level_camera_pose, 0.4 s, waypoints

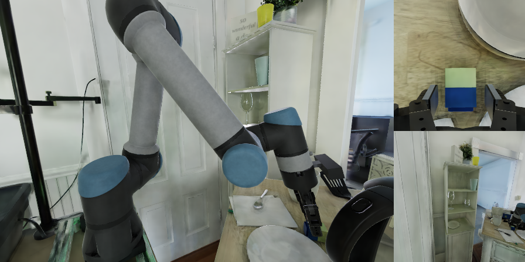R 285 319 360, 28 95 -11, -35 -1 -94, 47. Camera 434, -1 18 98, 100 4 0
R571580340528595489465499406047

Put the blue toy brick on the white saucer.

R573583339529595489465500406047
